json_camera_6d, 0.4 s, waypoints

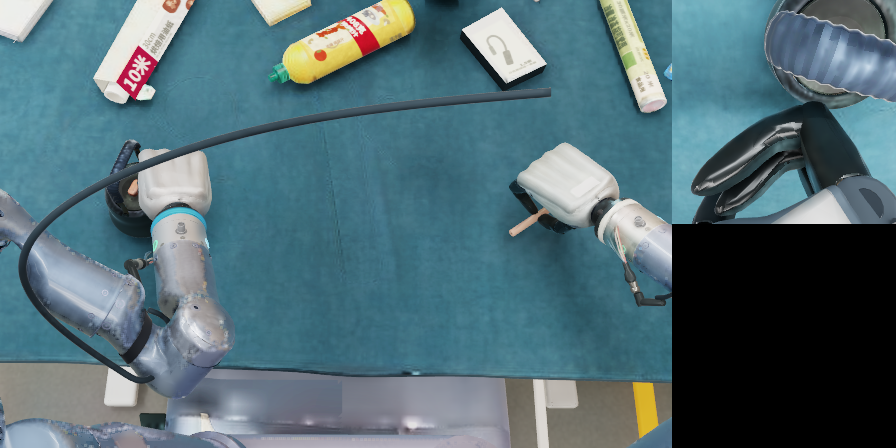R 267 -11 896, -20 53 82, -62 -72 31, 6, tips -17 103 96, -38 114 127, -35 80 77, -48 80 63, -63 76 56. L -191 -17 873, 8 40 91, -4 -91 40, 0, tips 7 103 91, 32 112 126, 34 76 83, 44 79 65, 61 78 58. Camera 854, 0 -40 -92
{"right": {"position": [0.267, -0.011, 0.896], "rotation": [-0.755, 0.452, -0.475, -0.625, -0.715, 0.313], "gripper": 0.006, "thumb": [-0.017, 0.103, 0.096], "index": [-0.038, 0.114, 0.127], "middle": [-0.035, 0.080, 0.077], "ring": [-0.048, 0.080, 0.063], "little": [-0.063, 0.076, 0.056]}, "left": {"position": [-0.191, -0.017, 0.873], "rotation": [-0.996, 0.074, 0.057, -0.045, -0.914, 0.403], "gripper": 0.000, "thumb": [0.007, 0.103, 0.091], "index": [0.032, 0.112, 0.126], "middle": [0.034, 0.076, 0.083], "ring": [0.044, 0.079, 0.065], "little": [0.061, 0.078, 0.058]}}

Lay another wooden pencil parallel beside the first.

{"right": {"position": [0.267, -0.010, 0.896], "rotation": [-0.753, 0.448, -0.482, -0.624, -0.718, 0.308], "gripper": 0.000, "thumb": [-0.017, 0.103, 0.096], "index": [-0.038, 0.114, 0.127], "middle": [-0.035, 0.080, 0.077], "ring": [-0.048, 0.080, 0.063], "little": [-0.063, 0.076, 0.056]}, "left": {"position": [-0.221, -0.008, 0.829], "rotation": [-0.986, -0.048, 0.161, 0.110, -0.909, 0.401], "gripper": 0.015, "thumb": [0.009, 0.102, 0.095], "index": [0.032, 0.113, 0.127], "middle": [0.034, 0.076, 0.083], "ring": [0.044, 0.079, 0.065], "little": [0.061, 0.078, 0.058]}}
